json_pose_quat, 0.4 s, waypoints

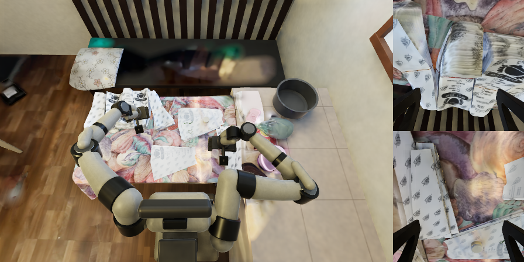R 307 -187 185, -1 1 -100, 5 100 1, 89. L 537 263 117, 33 6 -94, -22 98 -1, 82. Camera -33 -41 1143, 42 -2 -91, -2 -100 2
{"right": {"position": [0.307, -0.187, 0.185], "rotation": [0.004, -0.025, -1.000, -0.004], "gripper": 0.089}, "left": {"position": [0.537, 0.263, 0.117], "rotation": [0.168, -0.111, 0.979, 0.013], "gripper": 0.082}}

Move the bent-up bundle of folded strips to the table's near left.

{"left": {"position": [0.547, 0.277, 0.090], "rotation": [0.168, -0.078, 0.983, 0.009], "gripper": 0.085}}
